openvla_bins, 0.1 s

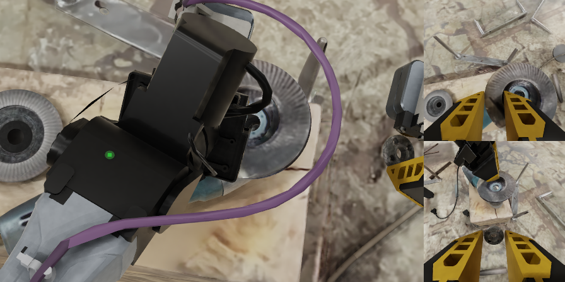R 158 8 830, -69 2 72, 28 -91 30, 29. L -8 -33 877, 17 -26 95, 95 29 -9, 25. Camera 1091, -1 -29 -96

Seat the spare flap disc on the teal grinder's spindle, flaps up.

128 128 128 128 128 128 0 128 128 127 128 128 128 1
